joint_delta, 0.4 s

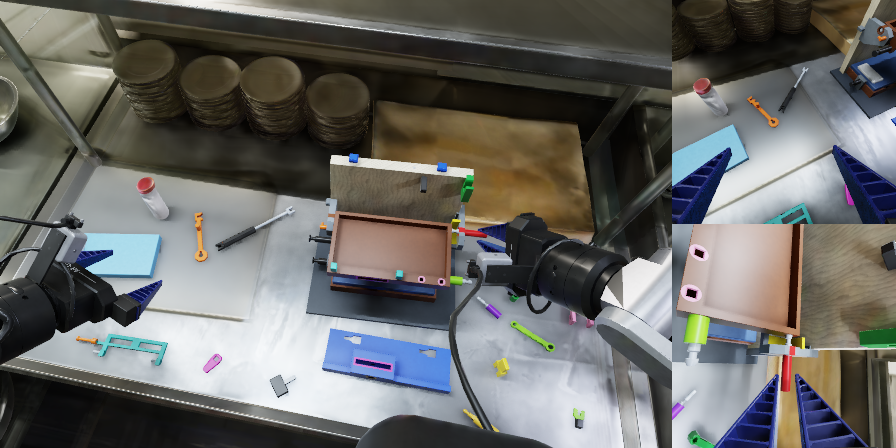R joints -71 -78 58 -112 102 -37 39, 510 -114 175, 54 57 -62, 69 13 71, 19. L joints 46 67 58 -121 109 50 117, 342 425 190, 76 -29 -58, -34 -94 2, 103. Camera 95 54 851, 50 10 -86, 19 -98 0

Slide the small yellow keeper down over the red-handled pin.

R431411500466336426282499
